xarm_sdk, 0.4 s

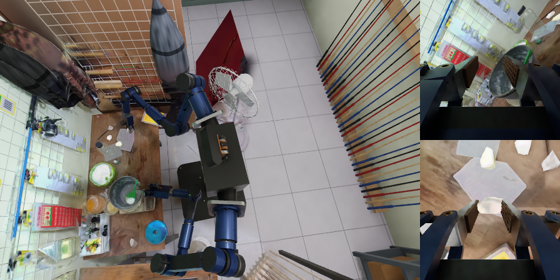R 494 -447 76, 26 21 -94, 46 -89 -7, 36. L 412 11 233, 95 -30 -6, -21 -53 -82, 41. Camera 47 254 1516, -7 -34 -94, -98 19 0
right.set_servo_cartesian([493.8, -447.3, 75.8, -175.5, -19.1, 25.9])
right.set_gripper_position(404)
left.set_servo_cartesian([411.8, 11.5, 233.4, -94.0, -34.5, -105.0])
left.set_gripper_position(457)

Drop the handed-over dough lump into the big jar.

right.set_servo_cartesian([470.4, -412.5, 86.4, -175.6, -22.6, 51.3])
right.set_gripper_position(373)
left.set_servo_cartesian([382.4, -71.8, 218.6, -95.4, -25.3, -121.0])
left.set_gripper_position(447)
